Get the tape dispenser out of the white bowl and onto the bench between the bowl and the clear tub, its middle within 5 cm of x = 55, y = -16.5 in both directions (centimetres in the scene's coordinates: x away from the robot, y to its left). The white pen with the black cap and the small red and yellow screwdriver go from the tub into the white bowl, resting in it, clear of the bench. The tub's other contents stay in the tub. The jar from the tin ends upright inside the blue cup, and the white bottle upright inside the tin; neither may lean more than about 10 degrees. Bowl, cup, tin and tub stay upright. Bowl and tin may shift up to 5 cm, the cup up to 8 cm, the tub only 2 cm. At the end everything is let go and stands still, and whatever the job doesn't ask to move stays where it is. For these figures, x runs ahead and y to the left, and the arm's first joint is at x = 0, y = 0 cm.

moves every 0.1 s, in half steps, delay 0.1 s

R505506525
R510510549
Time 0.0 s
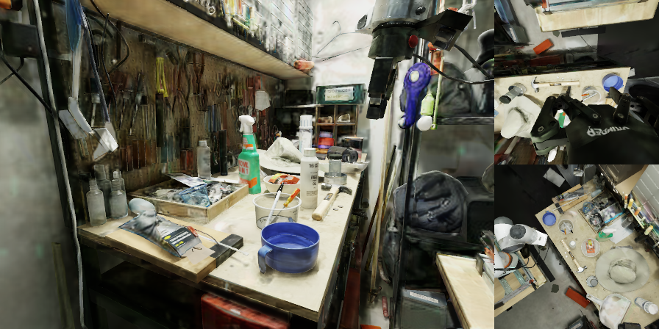C511 R563501373489599508445500416088e665423295

R519520601497500496500
R526530646498498495500
R532534678498498492500
R531538696497498489500
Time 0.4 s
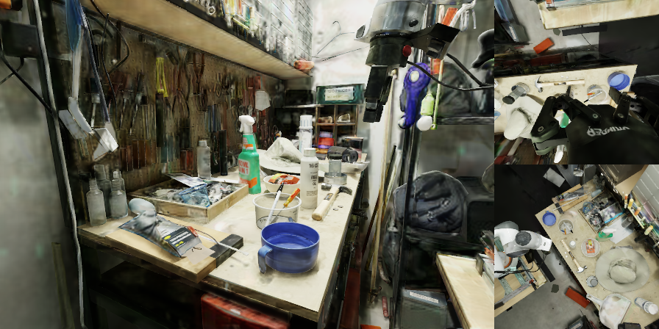C511 R566503384488599507444499417088e662420299

R530540702496498486500
R529540704496496486500
R528542706496496486500
R527542707498496487500
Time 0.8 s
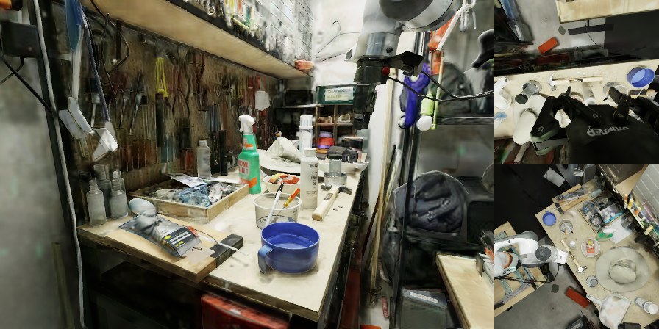C511 R572508409490599505444498417088e647412313

R524540706497496489500
R520540704497496489500
R520540704497496489500
R519542705497496489500
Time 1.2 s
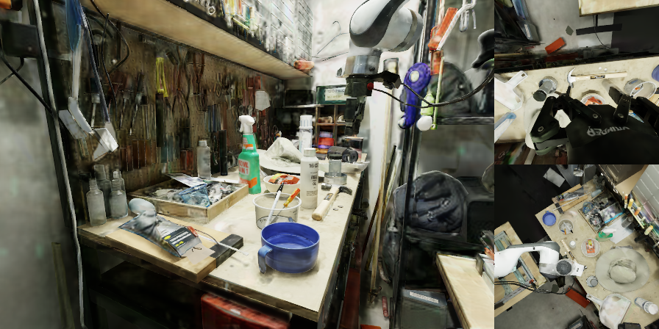C511 R578514436493600503444499417088e629410330

R521542702495496488500
R524542697495496488500
R521538677494496490500
R518534657493496492500
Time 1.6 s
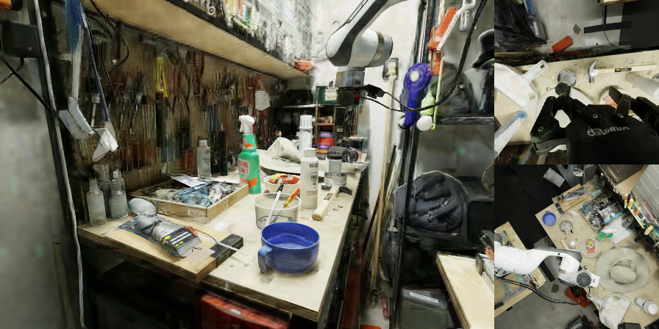C511 R582519462497600503443500418088e610416348

R512524622495494493500
R504516595496494495500
R496508562496494498500
R494500537
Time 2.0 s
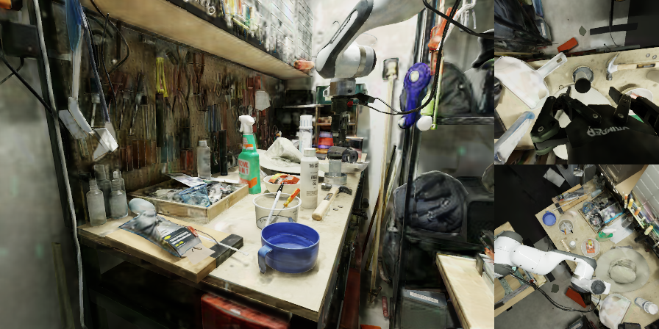C511 R585524478501600501444501417088e601426362

R493496521
R492494514
R494494511
R496494512
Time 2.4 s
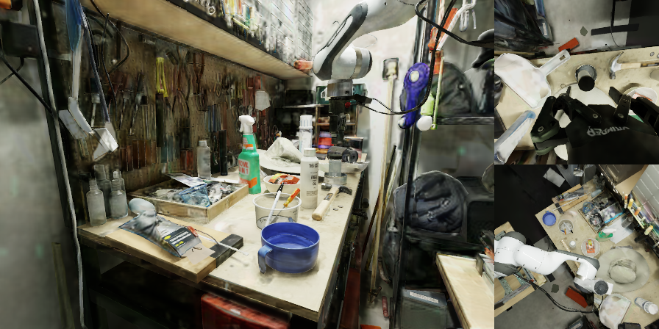C511 R584524481502600501445502417088e600428364

R499498511
R498500508
R498502504
hold
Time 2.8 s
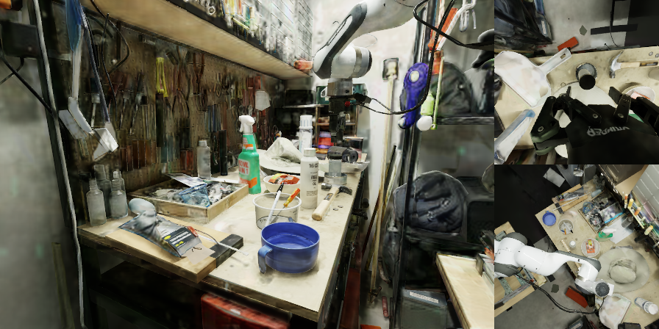C511 R584523482500600500446500416088e600429366

hold
hold
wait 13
R497522501500502500492
R492546502500502500492
